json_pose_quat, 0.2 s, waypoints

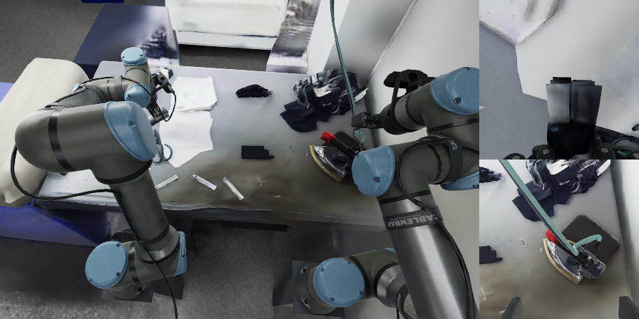R 369 -377 398, 44 -2 -90, -4 -100 1, 88. L 593 344 80, 0 0 -100, -74 -67 0, 26. Camera -90 -33 982, 49 1 -87, 7 -100 2
{"right": {"position": [0.369, -0.377, 0.398], "rotation": [0.007, 0.974, -0.016, 0.228], "gripper": 0.088}, "left": {"position": [0.593, 0.344, 0.080], "rotation": [0.002, 0.915, -0.403, -0.001], "gripper": 0.026}}

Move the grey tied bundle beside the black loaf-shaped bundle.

{"left": {"position": [0.623, 0.276, 0.077], "rotation": [0.002, 0.881, -0.473, -0.002], "gripper": 0.000}}
